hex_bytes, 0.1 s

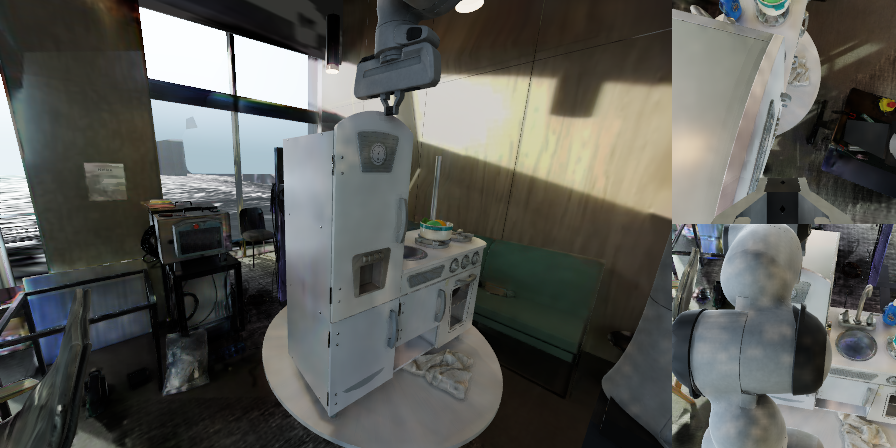R 124 -125 623, 0 100 0, 74 0 -68, 0. Camera 755, 1 23 97, 100 -2 0

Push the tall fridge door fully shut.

7D889E77F800800800FFF
